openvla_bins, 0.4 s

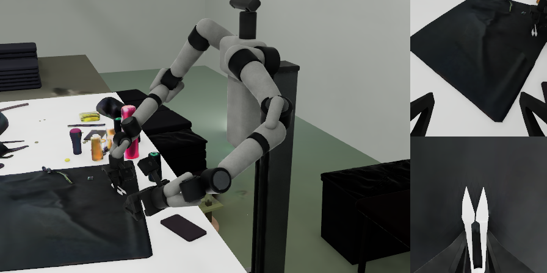R -332 196 1817, 1 94 34, -84 19 -50, 19. L -178 176 1281, -69 20 70, 65 -26 71, 89. Base. Camera 824, 0 -94 -34

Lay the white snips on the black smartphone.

129 125 128 128 128 128 10 128 128 128 128 128 128 255 128 128 128
